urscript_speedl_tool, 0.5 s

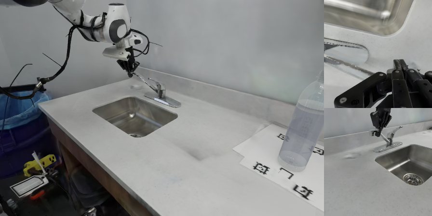R -170 275 965, 5 95 29, -90 -9 43, 0. Camera 404, 0 44 90, 100 0 0

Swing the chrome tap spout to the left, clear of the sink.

speedl(in_tool([0.023, -0.004, -0.009, -0.01, 0.00, -0.07]), a=5)
rq_move(255)
